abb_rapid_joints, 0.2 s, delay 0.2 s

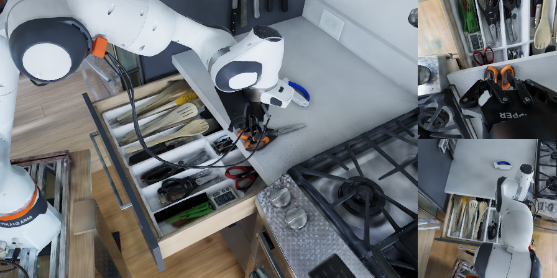R joints 4 26 4 -102 -1 128 2, 642 85 28, -2 0 -100, -9 100 0, 44. Camera 376 -559 798, 14 64 -75, 98 -21 0
MoveAbsJ [3.9,25.6,3.9,-102.2,-0.7,127.7,2.2], vmax, fine, tool0;
g_MoveTo 44.4;

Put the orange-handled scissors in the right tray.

MoveAbsJ [4.3,26.9,3.6,-102.4,-1.4,130.4,2.9], vmax, fine, tool0;
g_MoveTo 43.8;
